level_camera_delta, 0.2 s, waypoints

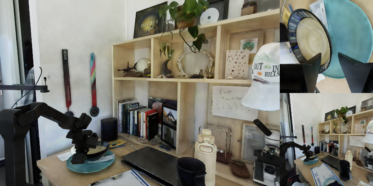R -290 425 801, 8 86 50, 2 50 -86, 37. Camera 507, 0 11 99, 100 0 0

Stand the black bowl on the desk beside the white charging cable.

R500505501500500500501
